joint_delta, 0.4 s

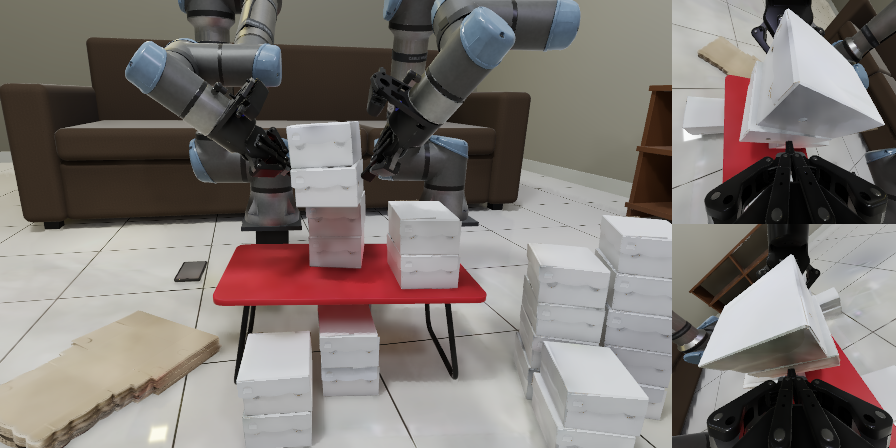R joints -93 -90 -121 -77 140 -74, 380 -194 426, -16 78 -61, 84 -22 -50, 0. L joints -96 -107 -91 -106 62 97, 417 -60 430, -53 -42 -73, -84 21 49, 1. Camera 1203 -216 569, -95 12 -28, 12 99 1

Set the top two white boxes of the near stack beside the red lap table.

R490444549488499476499 L494455548498491490499
